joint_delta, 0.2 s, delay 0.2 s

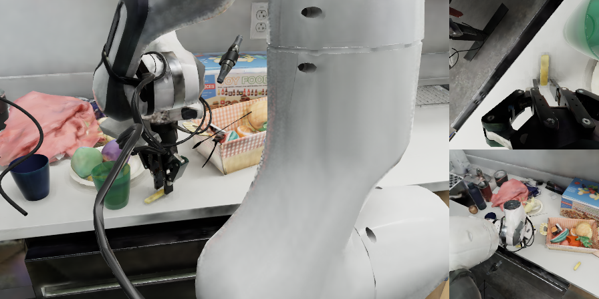R joints 16 10 3 -135 -2 144 67, 487 176 221, -1 1 -100, 71 70 0, 26. Camera -262 130 727, 86 -10 -49, -12 -99 0

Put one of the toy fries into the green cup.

R504518498497490522512501
